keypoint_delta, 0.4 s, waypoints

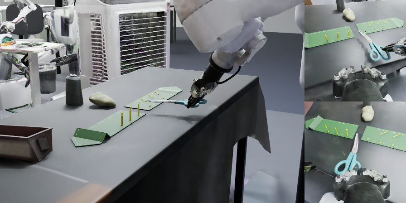R 140 378 1310, -54 84 0, 9 6 99, 11. L 119 356 1164, -38 80 46, 70 -8 71, 21. Camera 433, 0 28 96, 100 0 0

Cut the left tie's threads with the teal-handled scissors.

R493505438504501504501500481 L501503508500501501500501501
